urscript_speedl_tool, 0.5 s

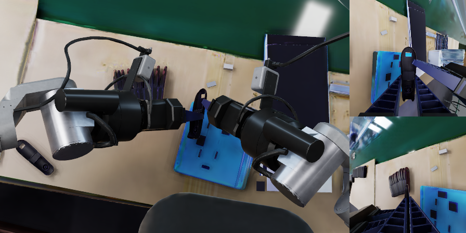R 63 994 229, -49 68 55, 74 65 -14, 7. L 38 1000 204, 77 62 18, 64 -76 -10, 27. Camera 1117, 0 98 20, 100 0 0

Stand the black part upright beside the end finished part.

speedl(in_tool([-0.001, -0.002, 0.001, 0.00, 0.00, 0.00]), a=5) # right
rq_move(254) # right
speedl(in_tool([-0.001, 0.000, 0.000, 0.00, 0.00, 0.00]), a=5) # left
rq_move(160) # left
